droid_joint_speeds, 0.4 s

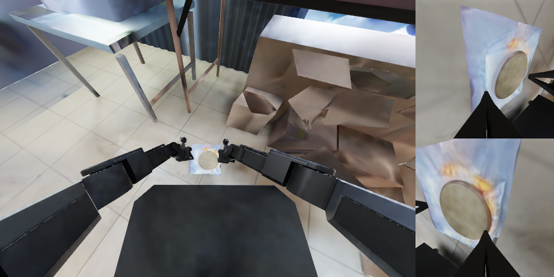R joints -29 13 71 -49 -86 -14 40, 479 -45 -697, -1 43 -90, 2 -90 -43, 0. L joints 30 -19 -67 37 91 -9 -43, 496 123 -698, 1 -57 -82, 1 -82 57, 0. Torso joints 328. Base. Camera 219 23 30, 50 1 -87, 1 -100 0

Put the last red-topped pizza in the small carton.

[0.00, -0.01, 0.00, 0.15, 0.00, 0.11, -0.01, 1.00, 0.00, 0.05, 0.00, -0.08, -0.01, -0.04, 0.01, 1.00, 0.000, 0.000, 0.000, 0.000]
